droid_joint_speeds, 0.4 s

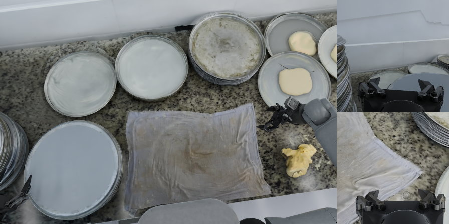R joints 60 5 -120 85 47 -19 -47, 434 -473 80, 25 31 -92, 76 -65 -1, 89. L joints 92 -70 -104 -117 -24 30 77, 291 459 329, 91 -35 -23, -36 -93 -1, 89. Camera 110 -14 1284, 32 -4 -95, -13 -99 0

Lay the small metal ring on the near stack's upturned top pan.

[0.02, 0.19, -0.18, -0.07, 0.12, 0.06, 0.09, 0.00, 0.00, 0.00, 0.00, 0.00, 0.00, 0.00, 0.00, 0.00]
